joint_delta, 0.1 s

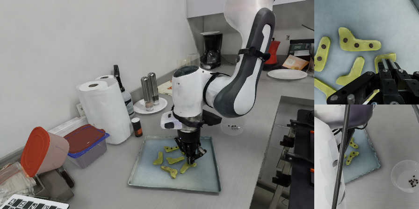R joints -7 38 27 -127 -44 156 -21, 470 223 25, 0 0 -100, -98 21 0, 6. Camera 251 594 488, 60 -66 -45, -77 -62 -13

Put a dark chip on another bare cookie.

R499500501500500500500512
